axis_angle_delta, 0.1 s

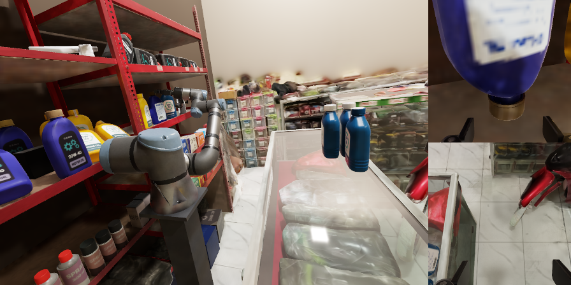R 381 -453 255, 47 -2 -88, 1 -100 2, 88. L 640 813 205, -34 90 26, -93 -36 1, 75. Camera -464 40 178, 89 36 -27, 32 -93 -16

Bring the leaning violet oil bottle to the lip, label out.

left position: -0.4 1.4 0.0; rotation: 0.00 -0.05 1.00 0.3; gripper: 7.6
